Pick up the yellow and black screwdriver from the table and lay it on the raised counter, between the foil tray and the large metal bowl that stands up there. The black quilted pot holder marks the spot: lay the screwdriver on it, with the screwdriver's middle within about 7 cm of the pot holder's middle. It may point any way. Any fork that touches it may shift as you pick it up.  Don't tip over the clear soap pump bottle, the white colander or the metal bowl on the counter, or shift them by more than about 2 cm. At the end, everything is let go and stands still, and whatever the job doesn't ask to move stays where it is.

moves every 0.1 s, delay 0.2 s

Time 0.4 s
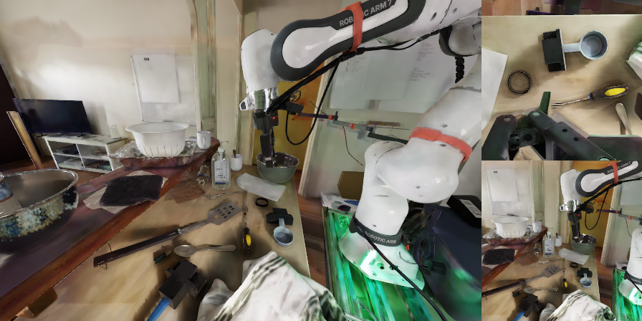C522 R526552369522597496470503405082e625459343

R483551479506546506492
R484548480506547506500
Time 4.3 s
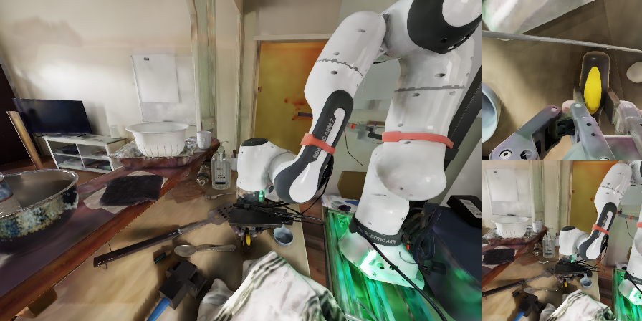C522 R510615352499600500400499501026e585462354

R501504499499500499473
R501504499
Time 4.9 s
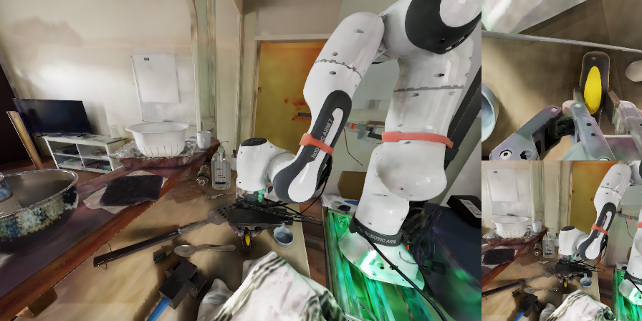C522 R509615353499600500400499501026e585462354

R502503498
R502503498
R502503498
R502503498
R502503498
R502503498
R502503498
R502503498
R502503498
R502503498
R502503498
R502503498
R501493499
R500483499
R495465499
R491448500
R479428501502495500490
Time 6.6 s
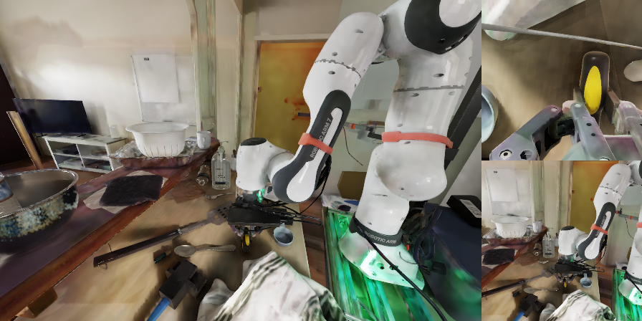C522 R509615352499600499400499502026e585462354

R470415502503491501490
R460414501503487501490
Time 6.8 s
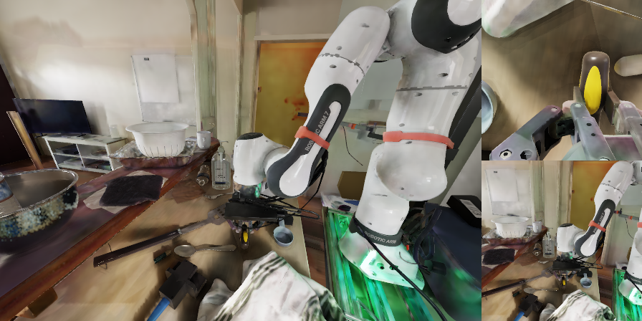C522 R506610353500600498400500503026e588461352

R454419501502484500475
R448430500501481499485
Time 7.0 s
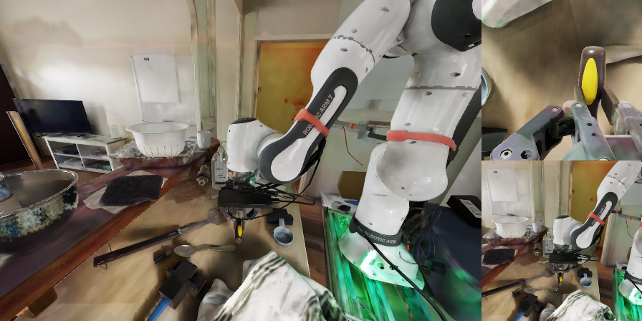C522 R500599354499600500400499499020e593460349

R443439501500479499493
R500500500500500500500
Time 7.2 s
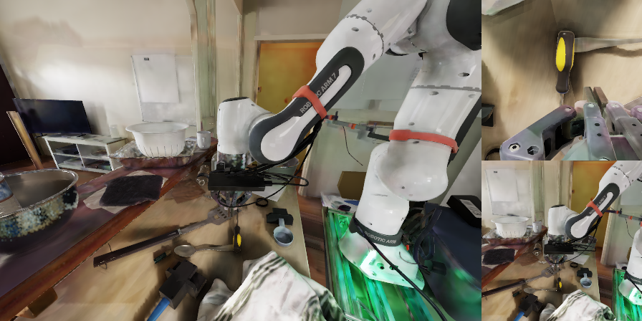C522 R493587355498600502400498492003e595459348

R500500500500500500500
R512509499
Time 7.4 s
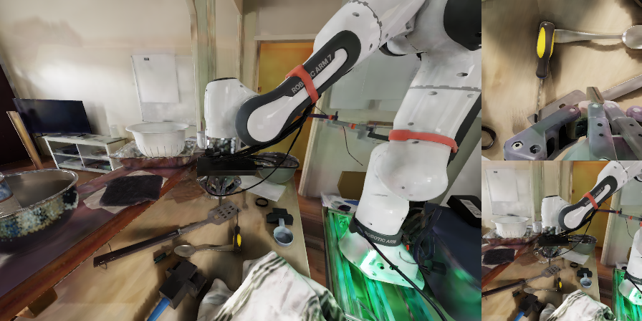C522 R485578355496600502401497484000e594459348

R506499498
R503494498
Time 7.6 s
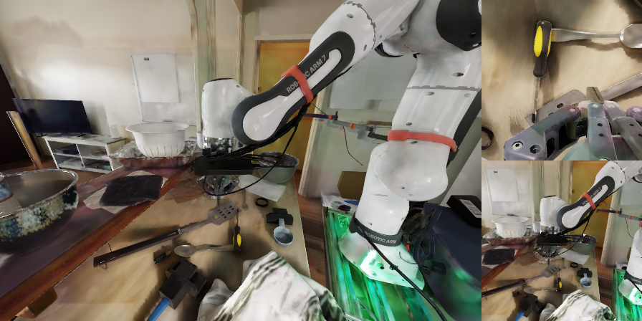C522 R485580356498600502401498485000e593460349

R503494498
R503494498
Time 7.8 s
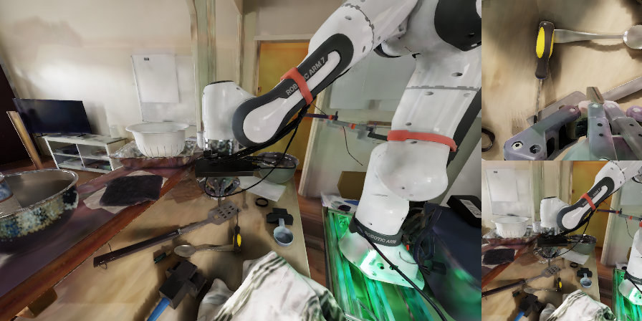C522 R486581356498600501401498485000e593460350

R509502497501502501514
R516510495501504501513
R529525493500509500523
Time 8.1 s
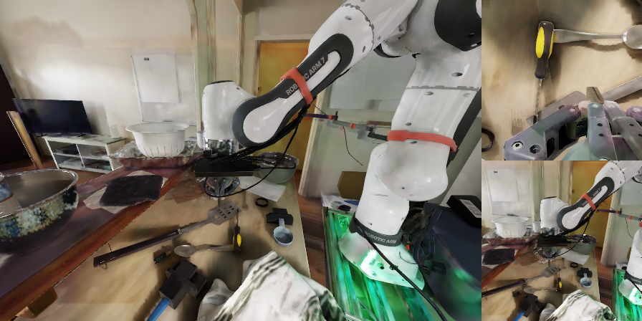C522 R486581356498600501401498485000e593460350

R540536491500513500514
R543539490500514500526
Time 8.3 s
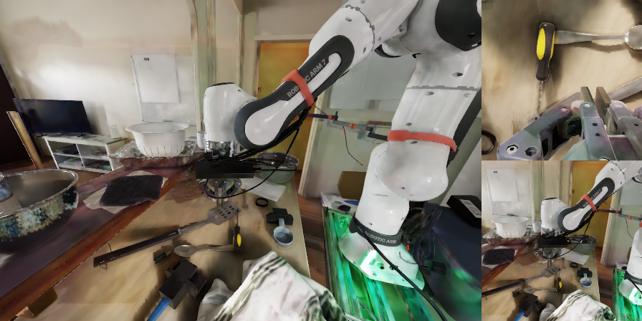C522 R486582356498600501401498486012e593460349

R541536490499513500517
R531528492499510500526
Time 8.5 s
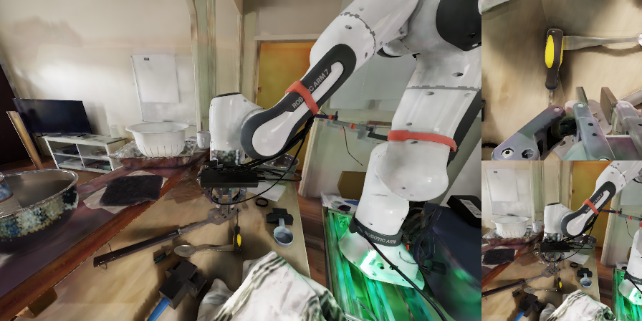C522 R492589355499600501400499493024e593460349

R521522493499507501520
R511512495500504501511
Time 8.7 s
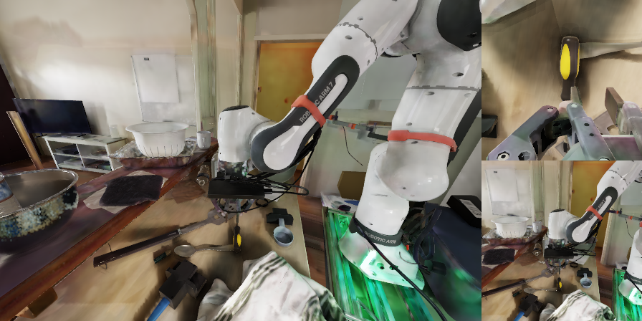C522 R497596354500600501400500499036e593460349

R505506495
R502502495
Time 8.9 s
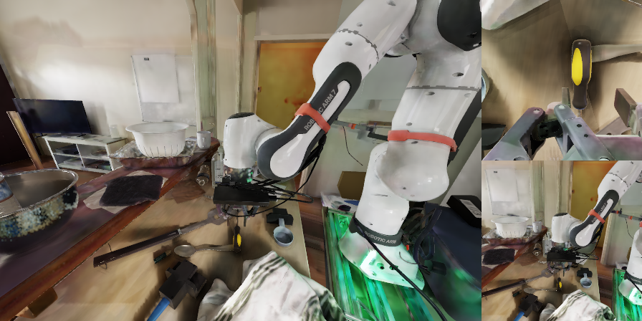C522 R500598353500600501400500502050e593460349

R501501495
R501500496
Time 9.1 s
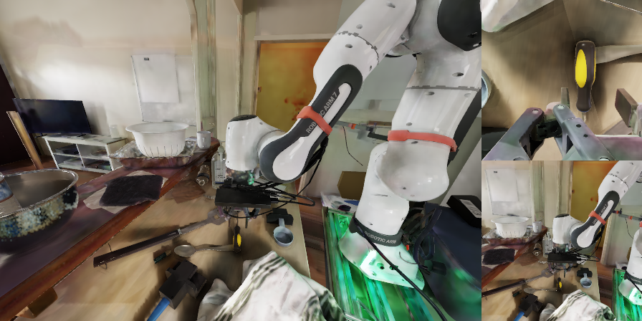C522 R501600353499600501400499503052e593460349

R501501496
R501500497
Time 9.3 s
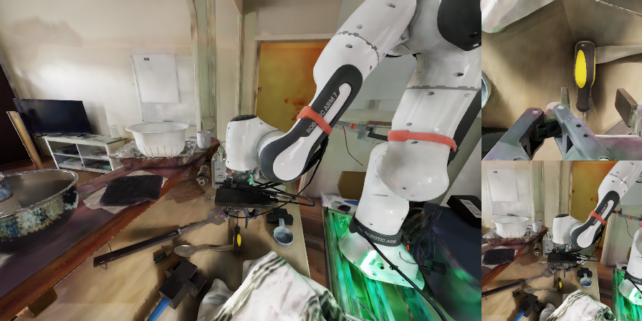C522 R501600353499600501400499503052e593460349

hold
hold
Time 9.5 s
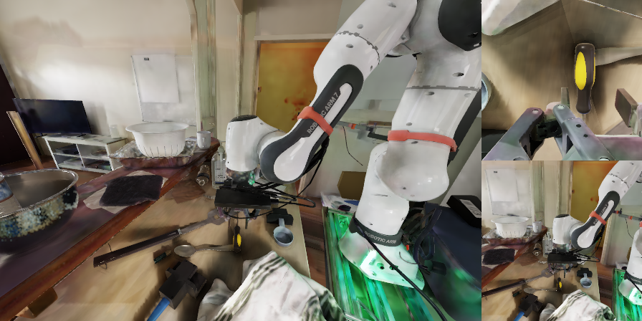C522 R501600352499600501400499503052e593460349

hold
hold
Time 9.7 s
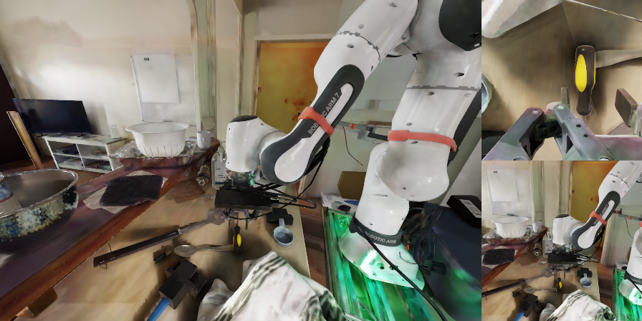C522 R501600352499600501400499504052e593460349

hold
hold
hold
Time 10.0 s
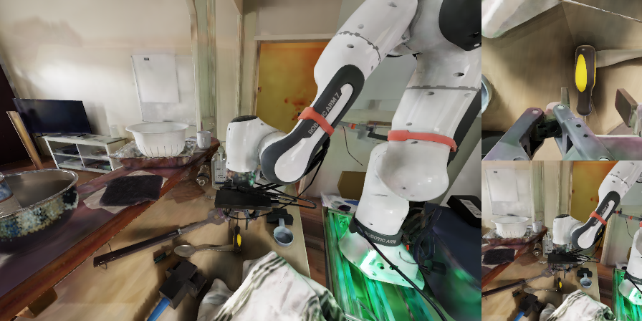C522 R501600352499600501400499504052e593460349

hold
hold
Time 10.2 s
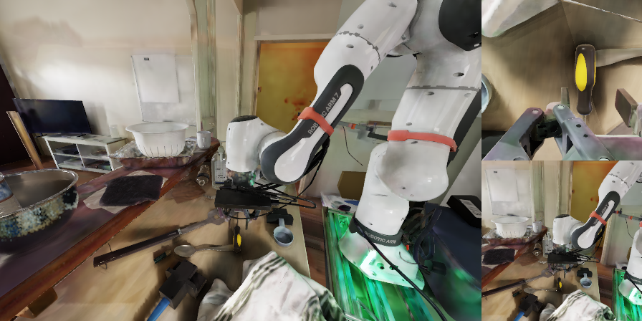C522 R501600352499600501400499504052e593460349

R500510500
R500521500499499500500
R500529500
